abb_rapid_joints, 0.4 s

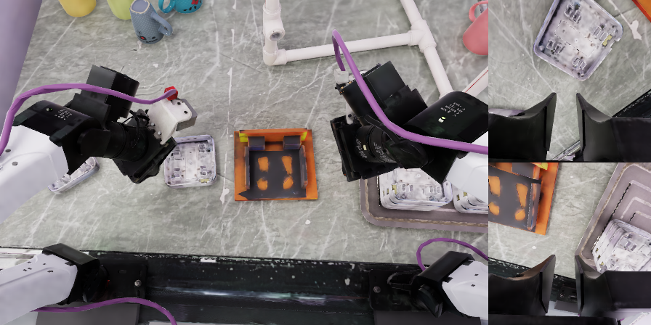R joints 37 73 56 -53 7 17, 203 -166 125, 34 11 -93, 32 -95 1, 30. L joints -20 72 45 -43 11 28, 215 203 82, 24 -31 -92, -77 -64 1, 30. Camera -2 7 706, 34 3 -94, 3 -100 -2
T_ROB_R: MoveAbsJ [36.6,73.5,55.7,-52.9,6.7,16.6], vmax, fine, tool0;
T_ROB_R: g_MoveTo 30.2;
T_ROB_L: MoveAbsJ [-20.5,72.3,44.7,-43.2,11.4,27.6], vmax, fine, tool0;
T_ROB_L: g_MoveTo 30.3;

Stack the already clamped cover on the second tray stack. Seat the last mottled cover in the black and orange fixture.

T_ROB_R: MoveAbsJ [55.2,94.6,71.2,-44.9,-0.2,-1.0], vmax, fine, tool0;
T_ROB_L: MoveAbsJ [-4.6,72.6,43.5,-39.6,0.8,2.4], vmax, fine, tool0;
T_ROB_L: g_MoveTo 30.4;
